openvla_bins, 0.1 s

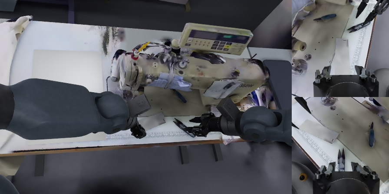R 163 109 909, -52 12 84, 61 -64 47, 42. L -20 99 859, 23 21 95, 43 86 -29, 66. Camera 840, 24 -42 -88

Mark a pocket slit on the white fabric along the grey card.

130 127 124 128 128 128 108 128 129 129 128 128 128 162
